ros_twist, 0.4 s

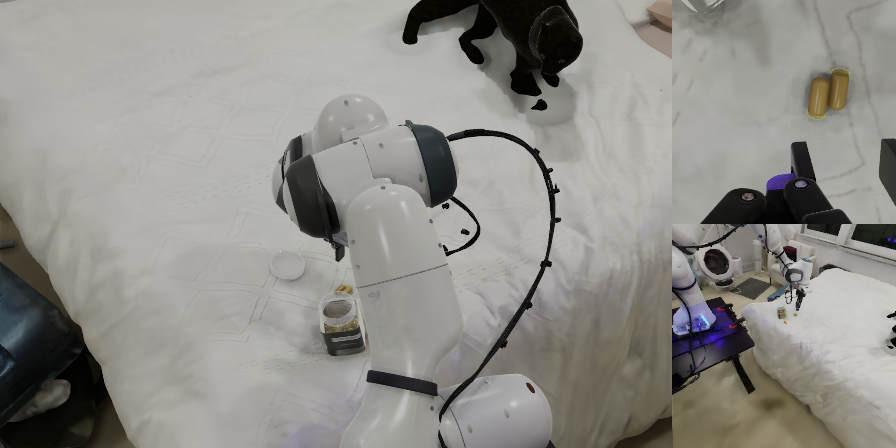R 646 -185 86, 2 -1 -100, 85 52 1, 37. Camera -607 420 1454, 67 -31 -68, -42 -91 0

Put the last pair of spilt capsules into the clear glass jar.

twist: {linear: {x: 0.012, y: -0.010, z: -0.023}, angular: {x: 0.03, y: -0.01, z: -0.05}}
gripper: {position: 0.037}
